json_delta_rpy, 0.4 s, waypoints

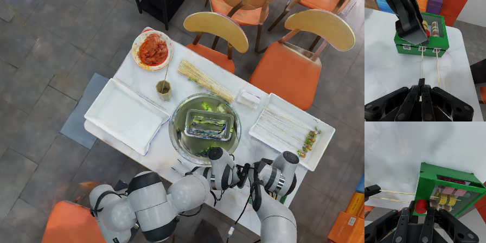R 415 -282 80, -48 -15 -86, 31 -95 0, 33. L 400 -164 48, -12 -58 -80, -98 -7 19, 3. Camera 352 144 1475, 12 8 -99, 52 -85 0

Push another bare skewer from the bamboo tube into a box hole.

{"right": {"position": {"x": -3.5, "y": -1.9, "z": -14.8}, "rotation": {"roll": -0.3, "pitch": -0.2, "yaw": 1.0}}, "left": {"position": {"x": -0.3, "y": 0.0, "z": 0.1}, "rotation": {"roll": -0.1, "pitch": 0.1, "yaw": 0.1}, "grip": 0.18}}
